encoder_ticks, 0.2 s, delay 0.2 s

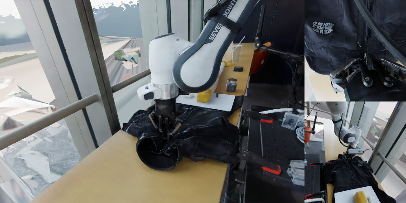R joints 12 35 5 -113 -5 151 -71, 585 184 42, 2 1 -100, -100 -3 -2, 18. Camera 347 563 407, 55 -72 -44, -82 -56 -10
2181,2444,2110,758,1990,3761,1235,18

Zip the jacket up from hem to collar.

2201,2448,2115,783,1990,3726,1259,0
